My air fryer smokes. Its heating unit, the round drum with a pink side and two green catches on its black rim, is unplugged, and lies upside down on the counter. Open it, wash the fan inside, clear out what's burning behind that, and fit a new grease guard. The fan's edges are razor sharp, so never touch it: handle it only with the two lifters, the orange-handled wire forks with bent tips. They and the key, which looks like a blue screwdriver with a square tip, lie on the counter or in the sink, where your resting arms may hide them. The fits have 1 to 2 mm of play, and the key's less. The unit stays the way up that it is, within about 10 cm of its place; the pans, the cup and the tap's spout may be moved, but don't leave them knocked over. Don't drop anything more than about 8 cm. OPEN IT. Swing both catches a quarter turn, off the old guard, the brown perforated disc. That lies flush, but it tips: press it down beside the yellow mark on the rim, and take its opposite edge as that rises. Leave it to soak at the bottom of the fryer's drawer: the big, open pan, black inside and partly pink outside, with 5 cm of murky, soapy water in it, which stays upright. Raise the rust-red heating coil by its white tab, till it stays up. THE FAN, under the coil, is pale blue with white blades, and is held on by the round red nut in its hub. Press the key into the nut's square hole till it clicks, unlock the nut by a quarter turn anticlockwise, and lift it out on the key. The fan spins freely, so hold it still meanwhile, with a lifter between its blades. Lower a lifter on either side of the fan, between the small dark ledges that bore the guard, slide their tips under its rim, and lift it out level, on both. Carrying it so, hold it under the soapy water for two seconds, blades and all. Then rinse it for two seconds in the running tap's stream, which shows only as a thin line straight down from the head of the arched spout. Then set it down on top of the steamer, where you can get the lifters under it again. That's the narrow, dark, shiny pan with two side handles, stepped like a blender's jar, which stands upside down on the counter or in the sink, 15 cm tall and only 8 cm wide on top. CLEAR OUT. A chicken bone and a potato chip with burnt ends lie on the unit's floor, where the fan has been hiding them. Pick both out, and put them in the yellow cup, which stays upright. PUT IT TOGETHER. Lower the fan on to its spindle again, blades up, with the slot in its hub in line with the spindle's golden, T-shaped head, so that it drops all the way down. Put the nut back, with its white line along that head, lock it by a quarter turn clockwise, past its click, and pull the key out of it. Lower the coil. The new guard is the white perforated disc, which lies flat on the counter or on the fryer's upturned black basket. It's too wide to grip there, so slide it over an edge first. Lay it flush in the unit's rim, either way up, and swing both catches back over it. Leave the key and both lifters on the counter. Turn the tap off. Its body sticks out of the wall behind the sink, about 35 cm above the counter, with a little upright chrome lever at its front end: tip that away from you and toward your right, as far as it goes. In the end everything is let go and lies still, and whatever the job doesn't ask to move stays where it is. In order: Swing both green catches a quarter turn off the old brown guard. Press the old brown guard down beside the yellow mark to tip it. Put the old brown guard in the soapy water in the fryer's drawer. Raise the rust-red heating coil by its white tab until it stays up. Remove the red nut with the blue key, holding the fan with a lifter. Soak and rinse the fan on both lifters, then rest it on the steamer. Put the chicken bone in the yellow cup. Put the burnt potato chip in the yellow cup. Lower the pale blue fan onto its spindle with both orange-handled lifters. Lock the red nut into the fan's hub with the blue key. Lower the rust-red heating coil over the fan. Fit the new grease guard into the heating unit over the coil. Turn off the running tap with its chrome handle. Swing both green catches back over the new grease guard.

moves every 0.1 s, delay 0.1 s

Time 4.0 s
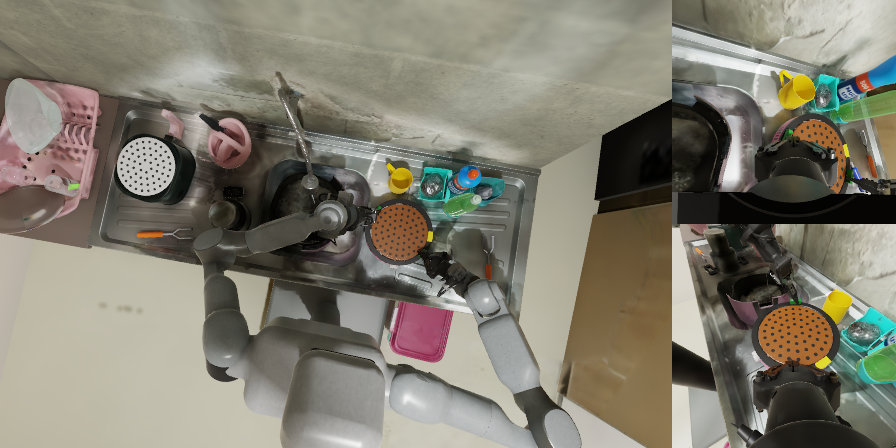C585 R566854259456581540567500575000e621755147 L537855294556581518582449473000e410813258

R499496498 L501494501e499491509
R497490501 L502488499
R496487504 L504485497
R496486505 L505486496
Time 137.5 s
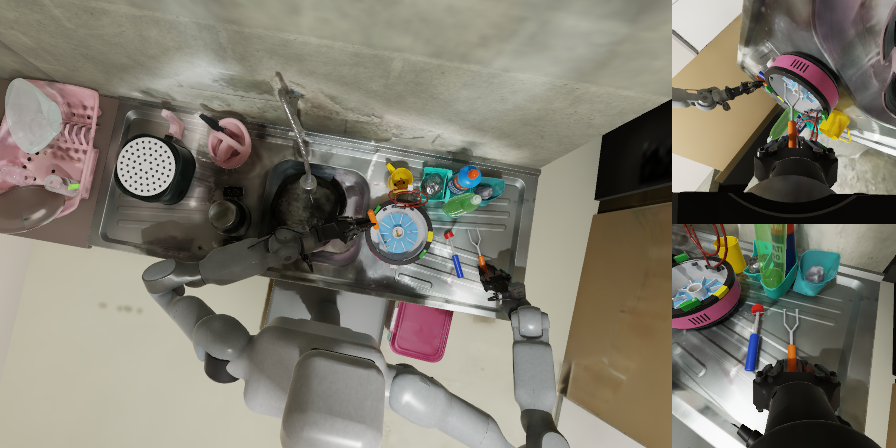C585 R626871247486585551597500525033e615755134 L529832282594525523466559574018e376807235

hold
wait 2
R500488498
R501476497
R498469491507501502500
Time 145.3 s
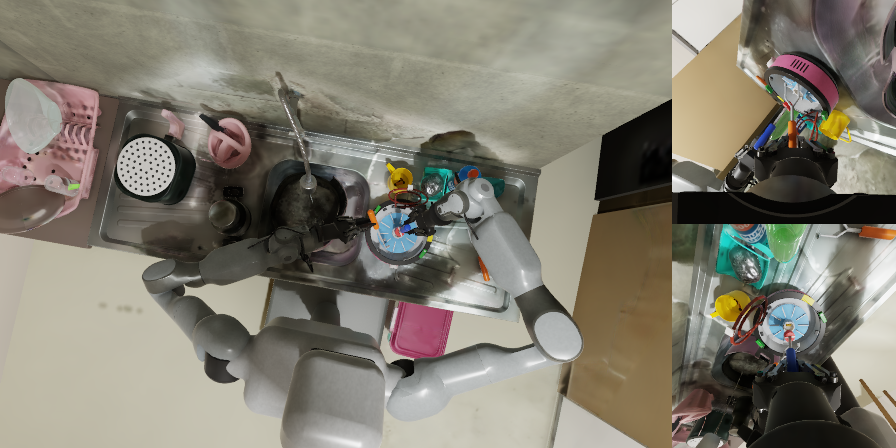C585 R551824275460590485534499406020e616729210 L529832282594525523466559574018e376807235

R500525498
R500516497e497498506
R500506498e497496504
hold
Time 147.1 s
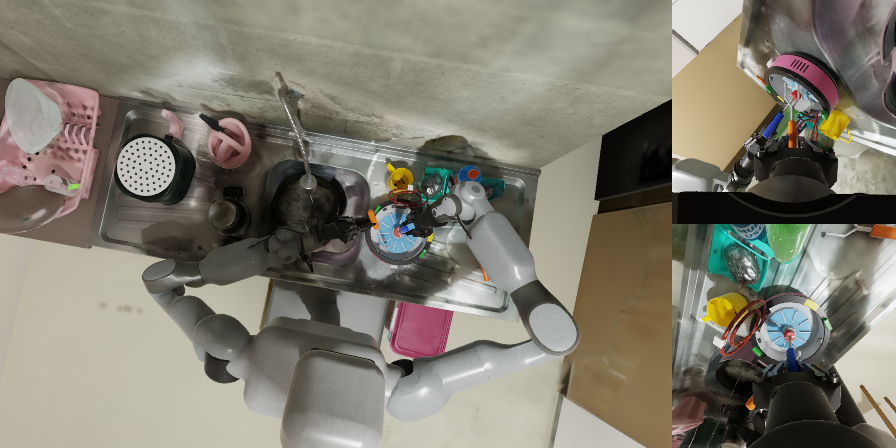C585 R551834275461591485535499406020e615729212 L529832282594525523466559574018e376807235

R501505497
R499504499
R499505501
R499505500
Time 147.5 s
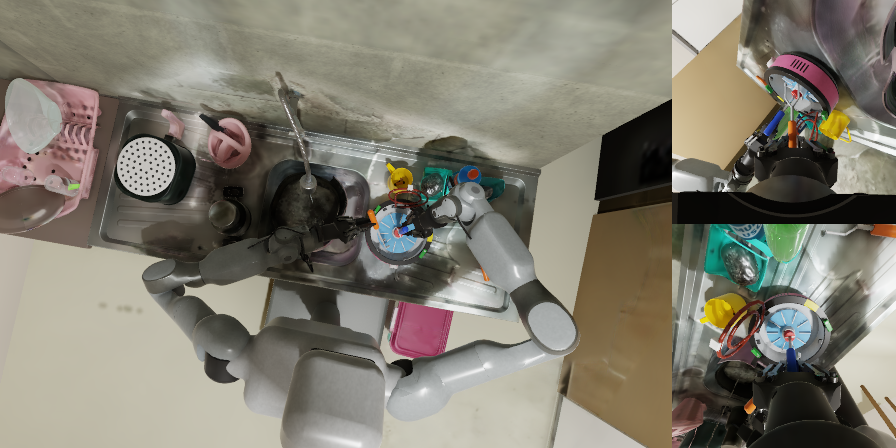C585 R551835275461591485535499406020e614728213 L529832282594525523466559574018e376807235

R500505501
R500506501
R500505501
R500506500
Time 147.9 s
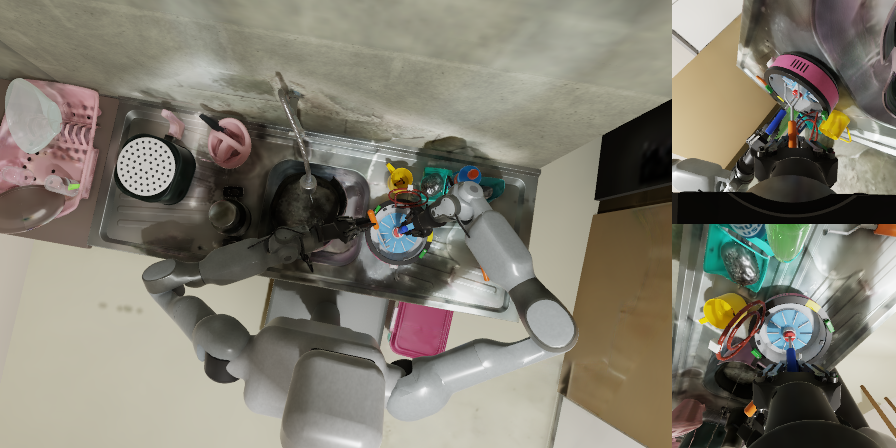C585 R551837275461591484535499406020e614728214 L529832282594525523466559574018e376807235

R500507500
R500506499
R500506499
R500506499
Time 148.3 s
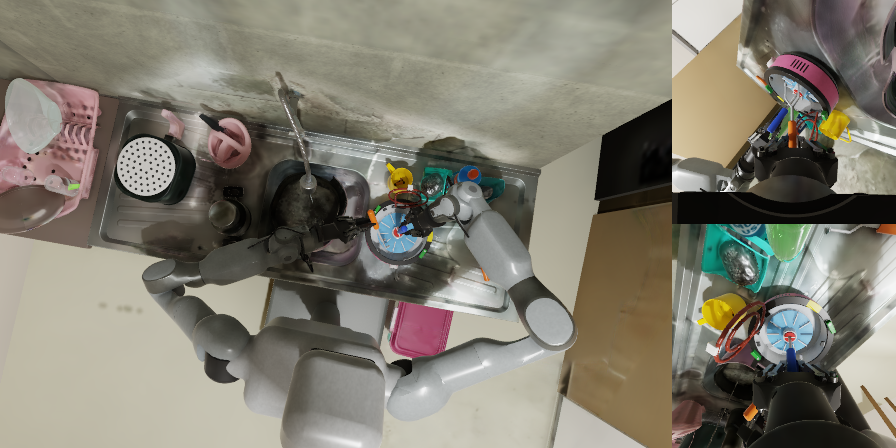C585 R551838275461591485535499406020e614729215 L529832282594525523466559574018e376807235

R500506499
R500504499
R500503499
R500500500
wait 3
L500505500499497501490
L499511500497495503490
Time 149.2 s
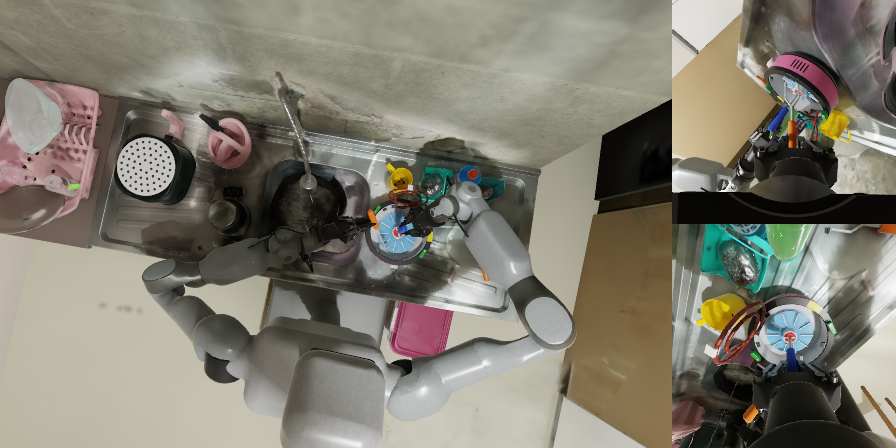C585 R551839275461591484535499406020e614729215 L529832283594526524465559573018e376807235

R500501500500507500490 L502513495497497502490
R500501501500514500490 L503512494
R500500500501520500490 L503510495
R500500500501522500490 L502507497
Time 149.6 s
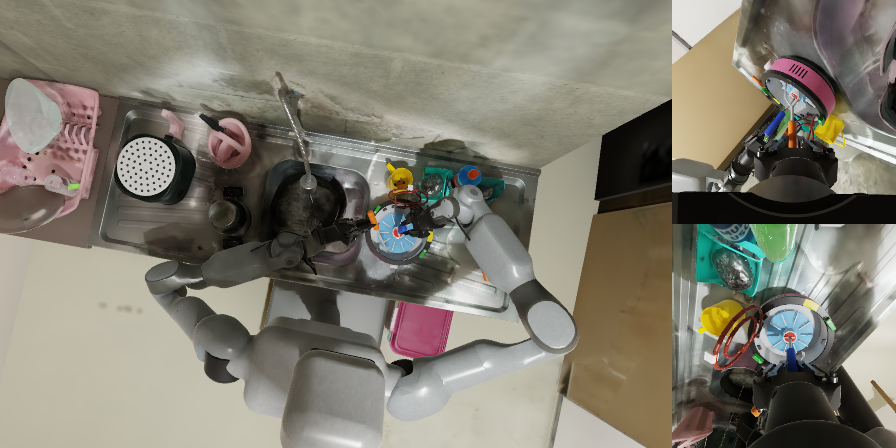C585 R551839276460591489522498402020e615730212 L530835282592528527461560570018e377809234

R500500500501522500490 L502505496
R500500501501522500490 L501506496
R500500500501518501490 L501507496
R500500500501514501490 L501507496
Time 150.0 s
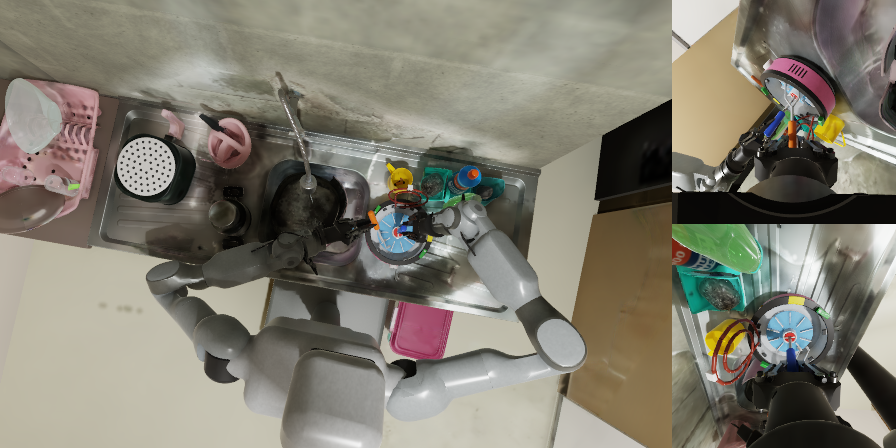C585 R550839276460592502491498400020e619731203 L530836282592528527461559571018e377810233

R500500500501508500490 L500507497
L499507497
L499507497
L500506498
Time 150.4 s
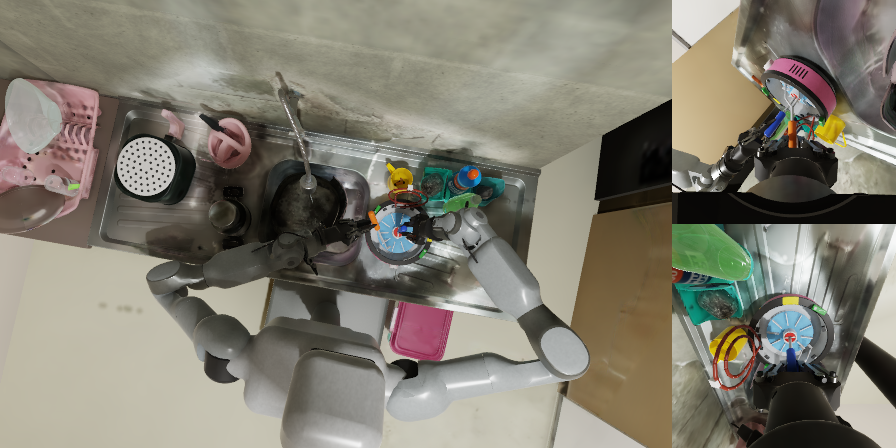C585 R551839276460592507482499402020e621733199 L530836282592527527462560571018e377810233

L500506498
L499506498
L499506498
L499506498
R500501500501508501490 L499505498
R500501501501515500490 L499505498
R500500501501521500490 L499506498
R500500501501523500490 L500506497
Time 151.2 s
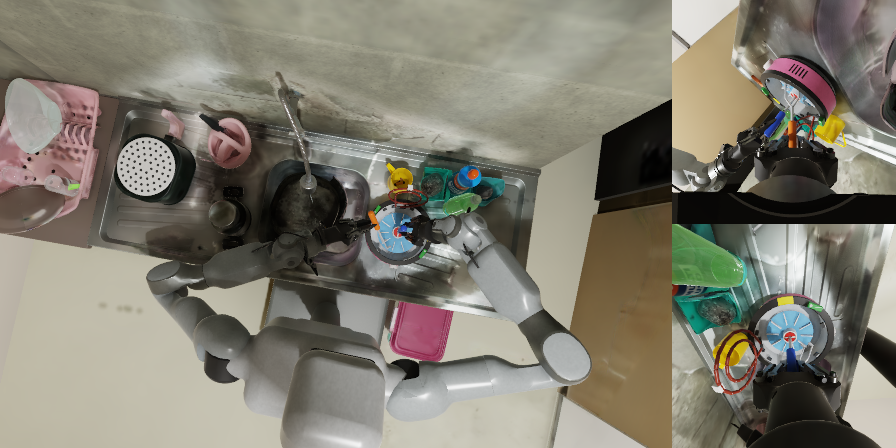C585 R551839277462592512467499405020e622735195 L530836282592527527462560571018e377810233

R500500500501524500490 L500506497
R501500500501524500490e504503484 L500505497
R501501500501524500490e502498487 L499505497
R502501499501524499490 L499505497
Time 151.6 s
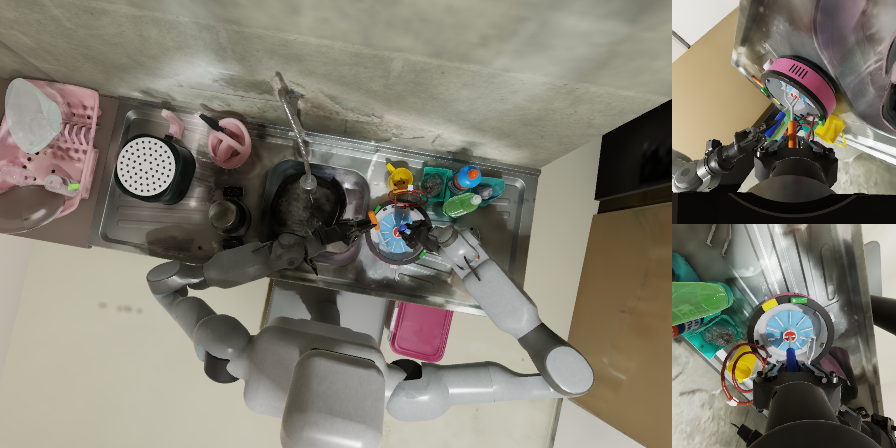C585 R550839278468591525436500423020e624738189 L530836282592527527462560571018e377810233

R502501499501523499490 L500505497
R502501499500523499490 L500505497
R502501499500523499490e496487506 L499505498
R502501499501521499490e494480511 L499504498
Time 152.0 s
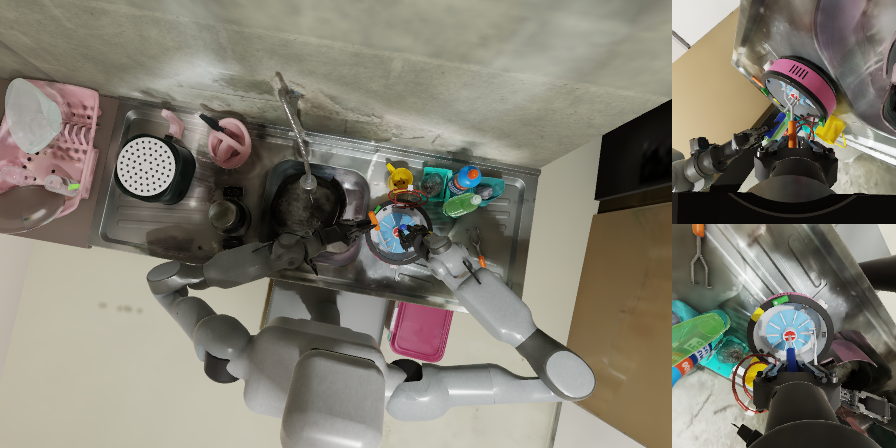C585 R551839278479591535414500450020e624736188 L531836281592527527462560570018e377810233

R502501498500519498490 L499504498
R502501498500517498490 L499504498
R501501498500514499490 L499504499
R501501498500512499490 L499503499
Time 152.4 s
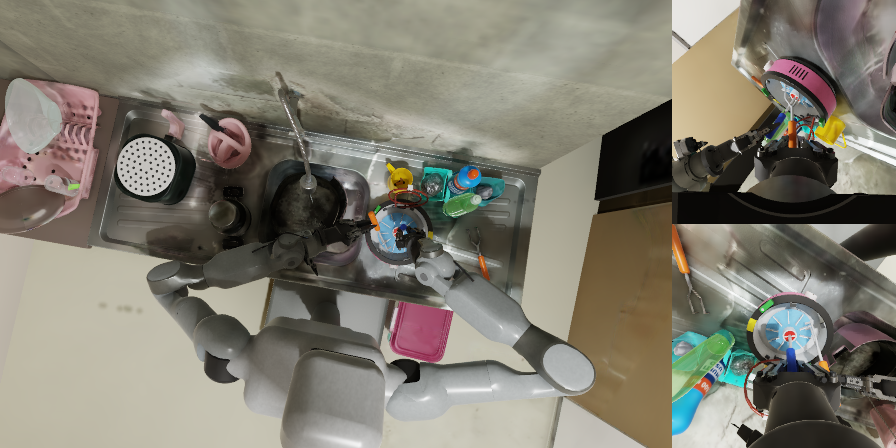C585 R551839278490591540403500476020e622730192 L531836281592527527462560570018e377810233

R501501498500506499490e495490510 L499503499
Re496492506 L499503499
L499503499
L499503499
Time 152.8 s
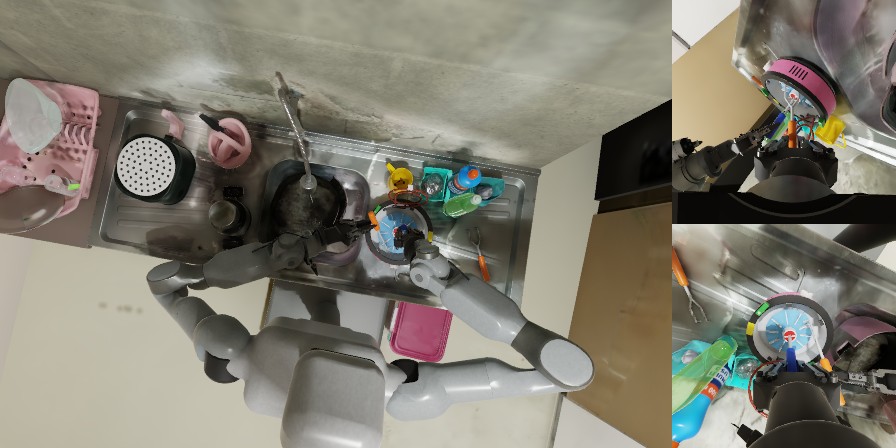C585 R552839278494591541401501484020e620728195 L531836281592527527462560570018e377810233

L500503499
L500503499
L499503499
L499503499
R500501500499497500490 L500503499
R499501501499494500490 L500503499
R500495501500497500490 L499503499
R500490500 L499502500
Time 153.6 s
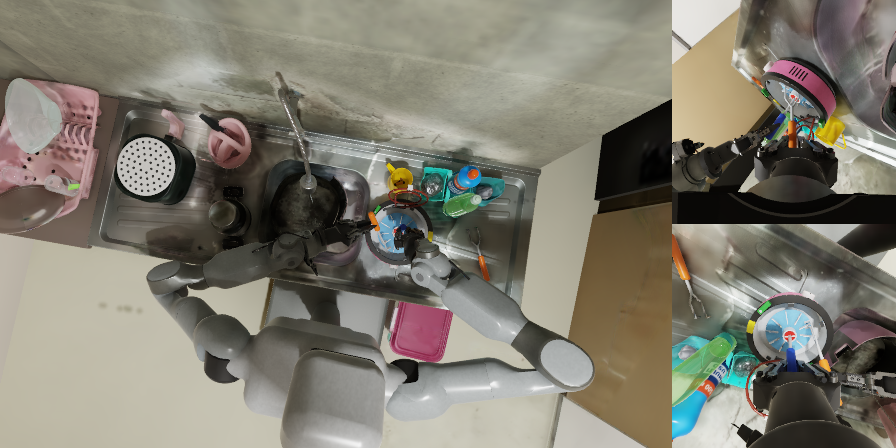C585 R551839278493591540402502479020e620727195 L530838281592528527461560570018e377810233

R499480501e498488492 L500488503
R499473502e496484490 L500480503
R498479504 L501475503
R498490504 L502472503
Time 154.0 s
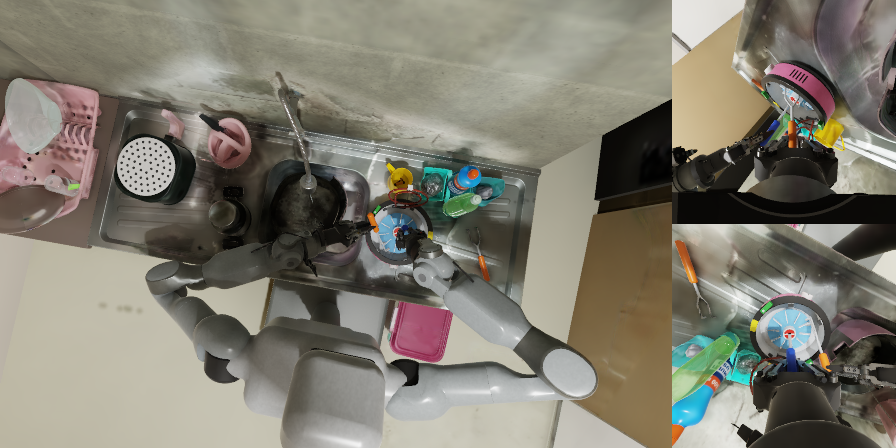C585 R552832278493592540402502479020e620724192 L530836280592530526460560570018e377809233

R498498501 L502480503
R498499501e498495501 L502487503
R497498501e498495501 L501492502
R498498502 L501493502
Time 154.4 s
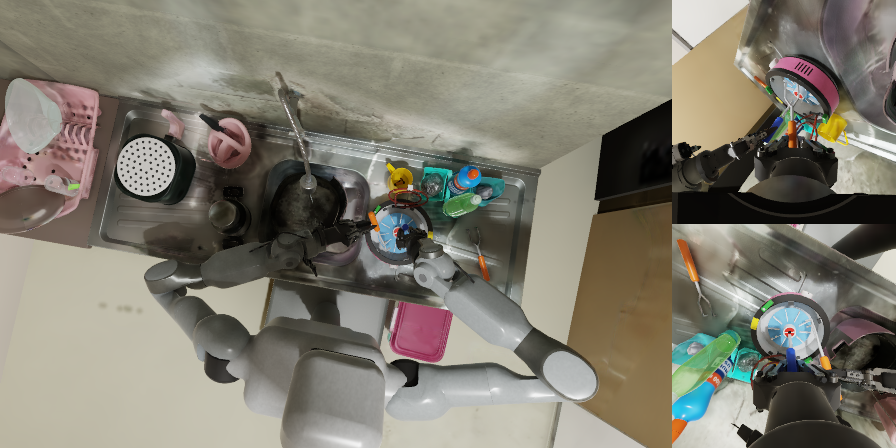C585 R552832278493591540402502479020e619723191 L530832281592530526461560570018e377809234

R498498501 L501493502
L501494502
L501495501
L501497501
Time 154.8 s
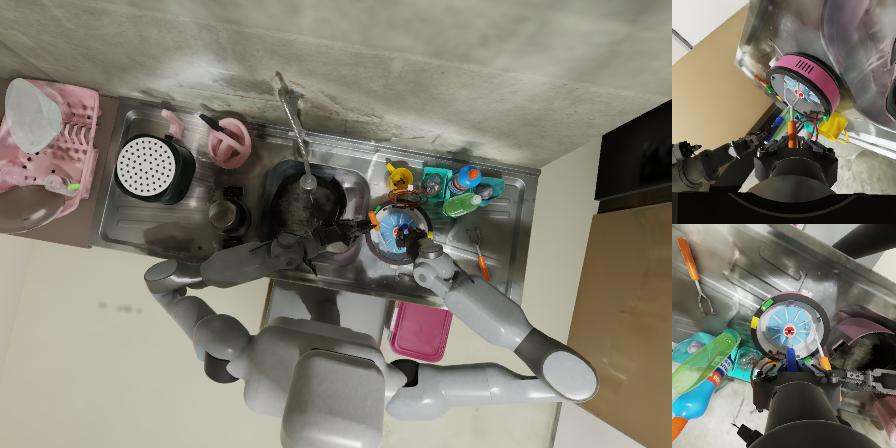C585 R551831278493591540402502479020e619722191 L530831281592529526461560570018e377808234

hold
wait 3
R500489502500501502490 L500488500
R499477503500503504490 L499477500
R499474513503512513490 L497471495495502501490
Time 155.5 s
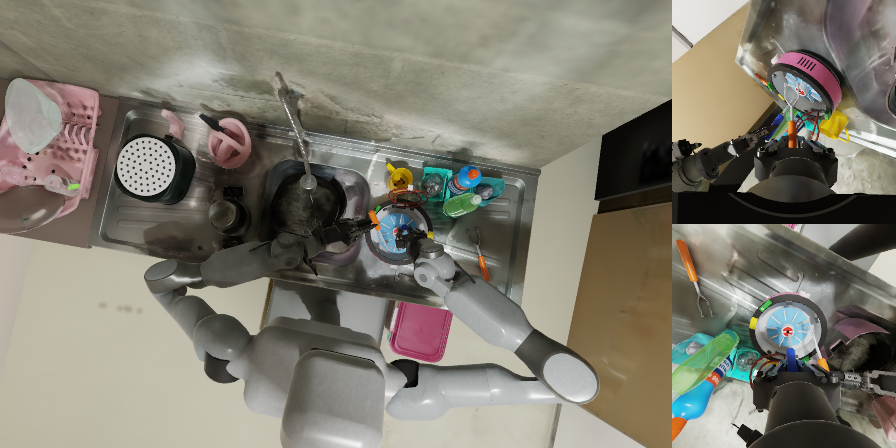C585 R551829278491592539402499480020e620723189 L530828281592529527461560570018e377808235

R499478520505519522490 L494474490489504502490
R502484520504523528490 L488480484481506504490
R504486518504524530490e514550459 L484487480474507506490
R507486516503525530490 L481489479470506510490
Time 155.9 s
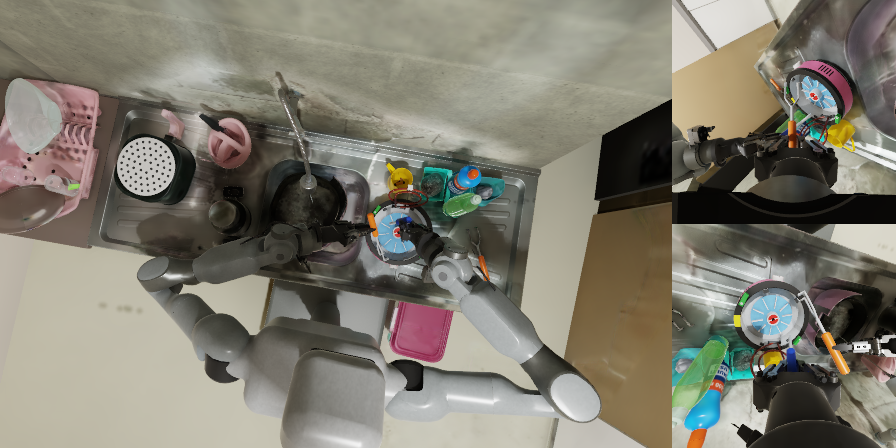C585 R550821284475584548405470503020e624735177 L527820275592538513462573556018e375803239

R509486512501524530490 L481490478469505513490
R513487510500524531490 L481490479470503515490
R517488507500525531490 L481493482471500518490
R520490503500525531490 L482496483472497520490
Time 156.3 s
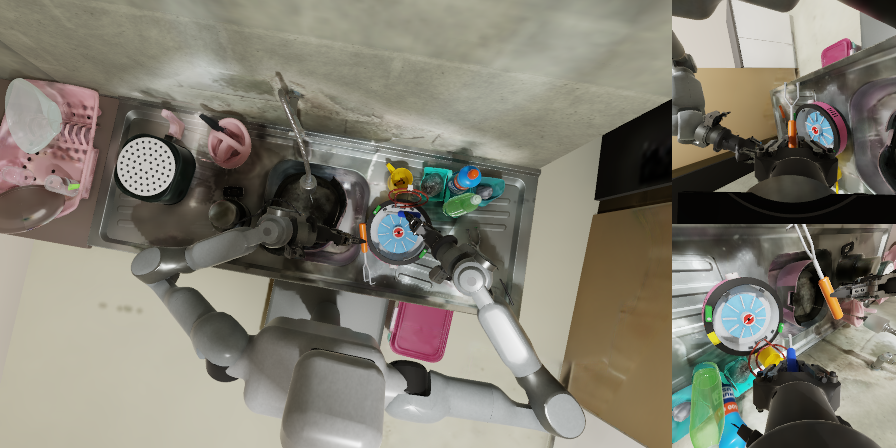C585 R553816288462571560430436531020e624759160 L519816265582555486448583521018e376796247

R522491500499525532490e469574453 L484498483472495521490
R526497495497525532490e463558454 L485502483474491522490
R530502491496525530490 L485505484475489524490
R532507487495526529490 L486509483477487524490
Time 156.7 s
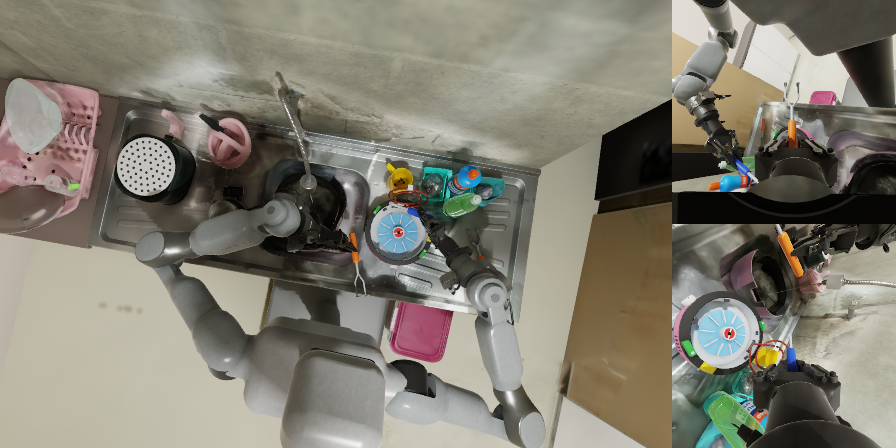C585 R562812288458554573476416549020e612787143 L512815257564569468424563484018e382789259

R531510484495525529490 L488513486479484524490
R530515480495525529490 L488520485481480524490e508483515
R531520478494525529490 L490524485483478524490e505481513
R529526475493525529490 L489533487488476523490
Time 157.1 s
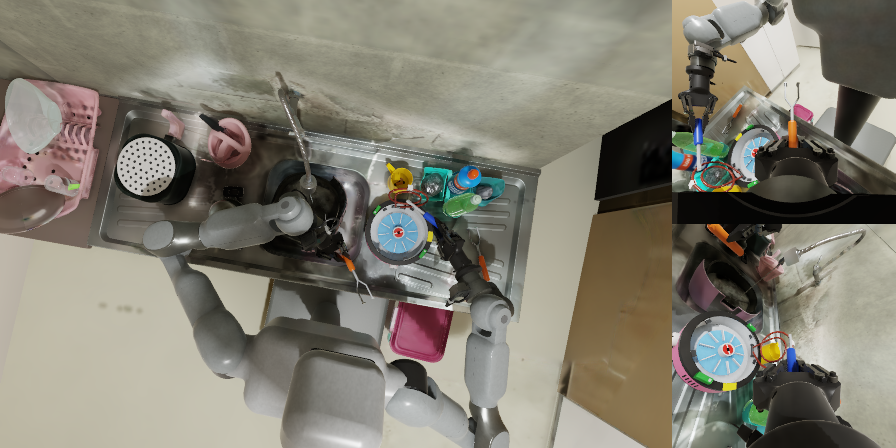C585 R573816282465543583529420553020e594801128 L507821251548578460418525448018e387784265

R528530474493526529490 L491539487491474521490
R525538472492526528490 L492547486494471518490
R523543471492525528490e447506473 L494552485497469516490e513372532
R519549470492525528490e447504477 L486564495502461517490e526376531
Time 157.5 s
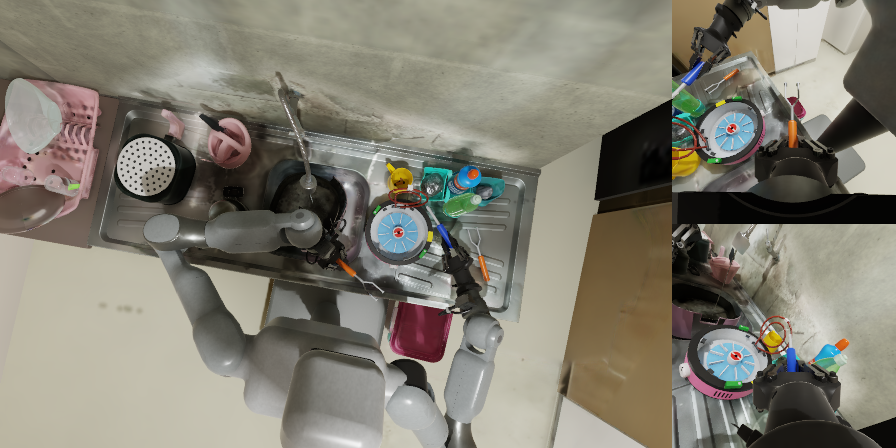C585 R584828272479540589573446541020e573808116 L508833245543583464437499422018e390776270

R517556468490526528490 L478580501504453519490e540413527
R513560468490525527490 L472582504505456518490e536456520
R511560470491525525490 L469581507506460517490e532489516
R508552476493519520490 L470570505505471514490e527502513
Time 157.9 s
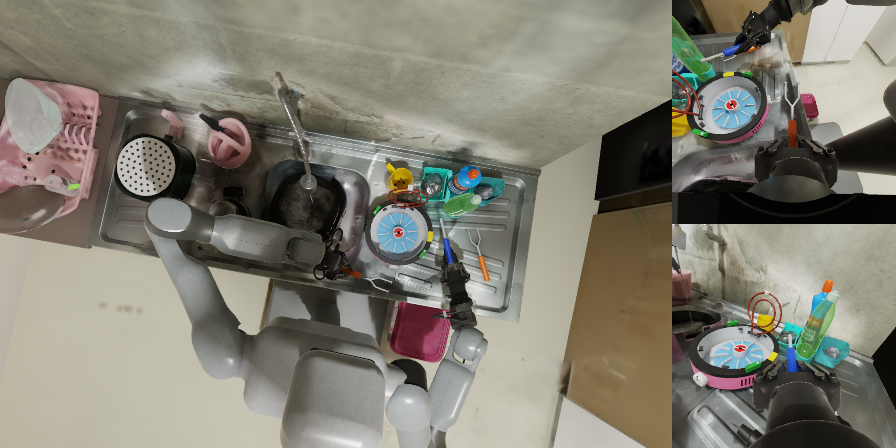C585 R591848261495546589597482515020e555810111 L510850243545587481470495405018e397754278

R503543482495514514490e487495494 L476555500503483509490e524507510
R504533490497508508490e504491494 L488534494500495504490
R498530492497503504490 L498520500
R501524496 L499512500e516492506
